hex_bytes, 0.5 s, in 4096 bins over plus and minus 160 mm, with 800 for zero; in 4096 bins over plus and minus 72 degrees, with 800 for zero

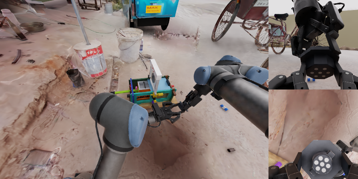R 291 499 301, -53 78 -33, -33 -54 -77, 66. L 272 511 297, 95 -23 22, 21 -4 -98, 47. Camera 750, -2 75 66, 100 3 0

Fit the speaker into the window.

7FA8017228008008001AF8A377D7B080B806854EB4
